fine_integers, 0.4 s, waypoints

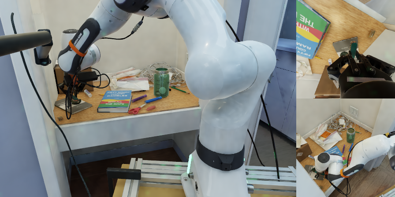R 462 625 81, 21 21 -95, -69 72 1, 23. Camera -465 144 482, 92 9 -39, 10 -99 0
46231,62468,8133,-10613,26552,1731,2270

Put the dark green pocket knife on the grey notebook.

46766,64914,4636,-10971,25919,1935,3
